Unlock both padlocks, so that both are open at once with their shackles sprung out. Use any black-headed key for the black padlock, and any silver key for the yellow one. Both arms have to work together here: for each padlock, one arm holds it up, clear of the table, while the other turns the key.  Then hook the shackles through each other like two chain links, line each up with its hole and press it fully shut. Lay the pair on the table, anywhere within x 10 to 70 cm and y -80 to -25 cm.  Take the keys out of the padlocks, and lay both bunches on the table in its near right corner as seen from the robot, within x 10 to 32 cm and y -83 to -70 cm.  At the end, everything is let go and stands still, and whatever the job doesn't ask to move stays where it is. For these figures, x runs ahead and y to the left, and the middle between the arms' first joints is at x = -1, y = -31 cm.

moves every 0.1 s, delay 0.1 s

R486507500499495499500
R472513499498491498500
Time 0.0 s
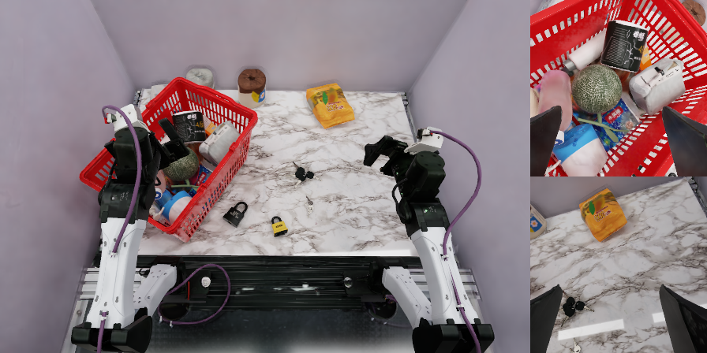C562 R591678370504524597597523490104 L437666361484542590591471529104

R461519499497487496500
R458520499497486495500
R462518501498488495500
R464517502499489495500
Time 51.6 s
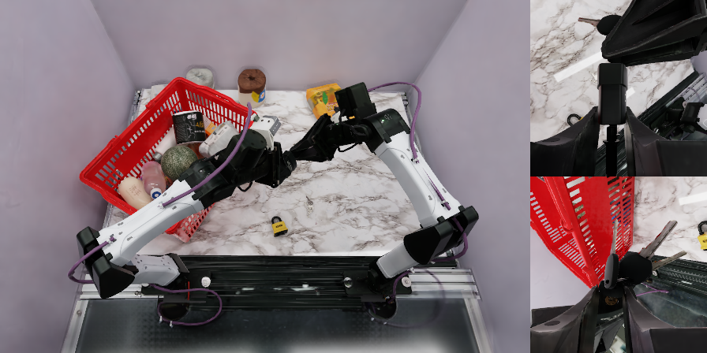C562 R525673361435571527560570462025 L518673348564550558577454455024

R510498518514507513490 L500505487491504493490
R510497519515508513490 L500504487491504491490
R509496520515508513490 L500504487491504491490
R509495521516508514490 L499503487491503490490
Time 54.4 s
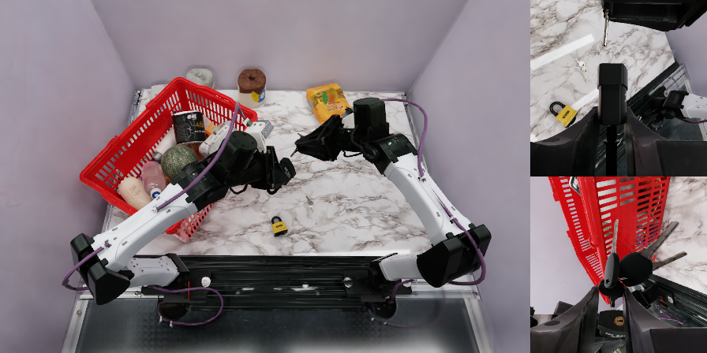C562 R529673368428553545544585471025 L518674344571550550570441459024

R497498494499498502490 L501500505
R498498495 L501500505
R499499496 L501500505
R499499497 L501500505
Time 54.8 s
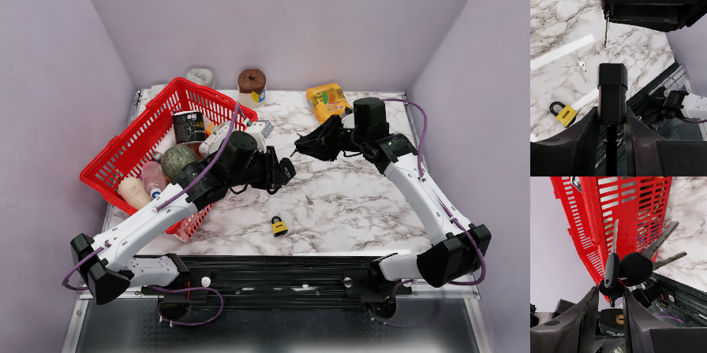C562 R528673367427552544544585471025 L518674344571550550570441459024

R500500498 L502500504
L502499503
L501499502
L500498501
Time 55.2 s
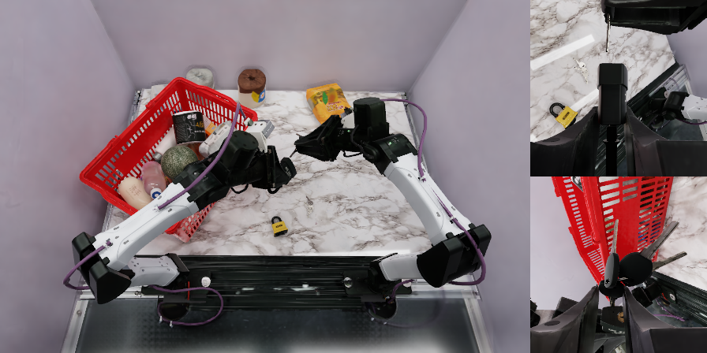C562 R528672367426552544543586471025 L518674345571550550570442459024

hold
hold
hold
R500502499
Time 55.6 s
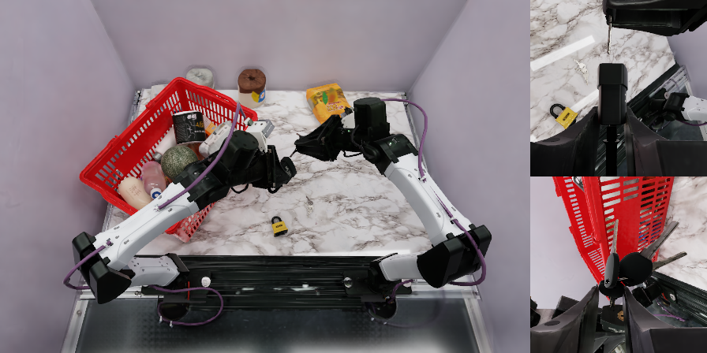C562 R528672367426551544543586472025 L518674345571549551570442459024

R500503499
R500503500
hold
hold
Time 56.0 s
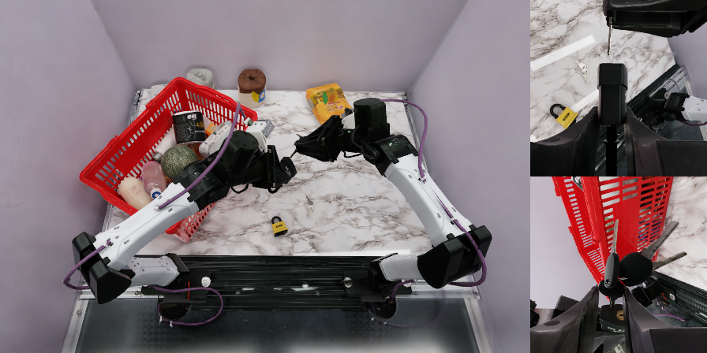C562 R528672367426552544543586472025 L518674345571549551570442459024

hold
R513509501498501496490
R526517503497502492490
R537525504495503489490
R534523502495503489490
R534526499494502488490
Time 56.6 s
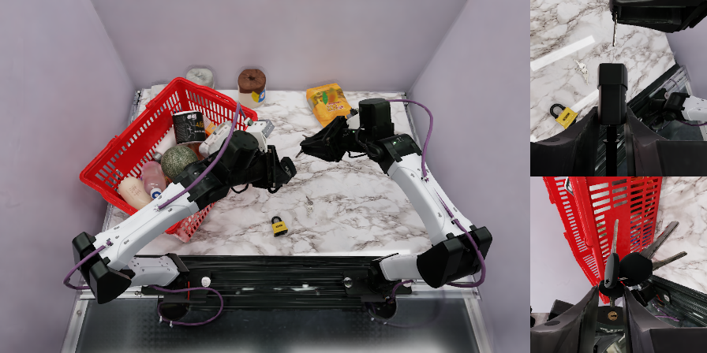C562 R534675368430556545546583469025 L518674345571549551570442459024

R535529497494501487490
R542532499493502485490
R537528500494502487490
R537531498492501486490 L499499500504503502490
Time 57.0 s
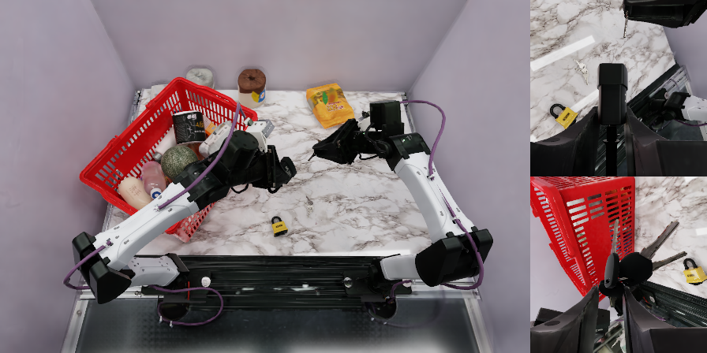C562 R545681369438564546553577464025 L518674345571549551570442459024

R538532497491500486490 L499500500507505504490
R544536498490501485490 L498500500511508506490
R537531498491501487490 L499500500510507505490
R536529496491500487490 L499500500511508506490
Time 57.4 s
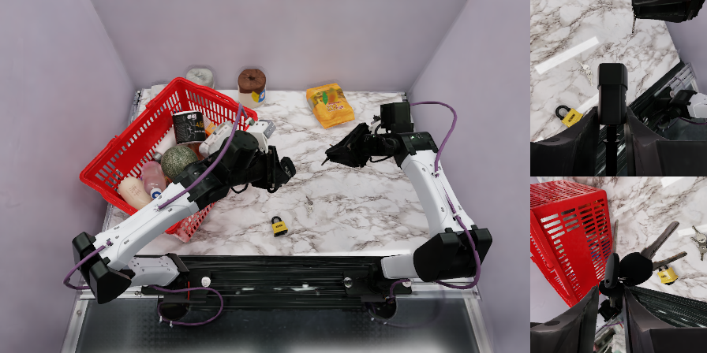C562 R554687369445571544559570459025 L518675345571549551571446454024

R537529493491500486490 L499499500512509506490
R545532494489501485490 L499500499514510508490
R538527494490501487490 L499499499512509506490
R538528492489500488490 L499499498513510506490
